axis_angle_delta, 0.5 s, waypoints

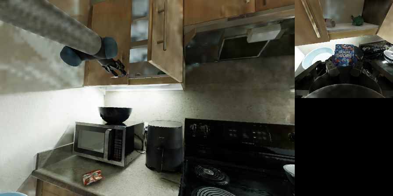R 502 118 610, 86 -20 -47, -23 -97 -1, 68. Camera -92 -301 420, 93 37 7, 37 -93 4

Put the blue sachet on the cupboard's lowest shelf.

position: 9.9 -4.8 10.2; rotation: -0.13 -0.45 0.88 7.9; gripper: 3.0
